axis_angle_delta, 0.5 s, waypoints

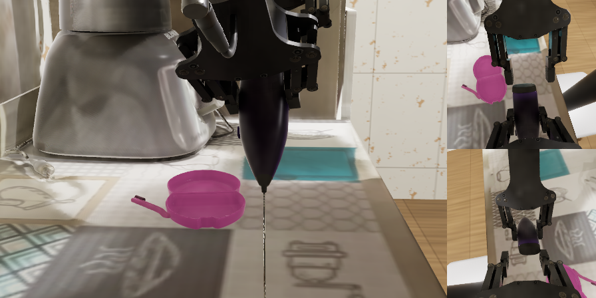R 396 70 164, -2 76 -65, 98 -10 -15, 44. L 403 118 129, -16 -75 -64, -99 10 13, 35. Camera 395 535 208, 8 -96 -27, -100 -8 -1

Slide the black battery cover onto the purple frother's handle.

right position: 0.5 -8.5 4.7; rotation: -0.31 -0.71 -0.63 0.7; gripper: 4.5
left position: -0.4 2.5 -2.5; rotation: 0.98 -0.21 0.07 11.8; gripper: 0.0
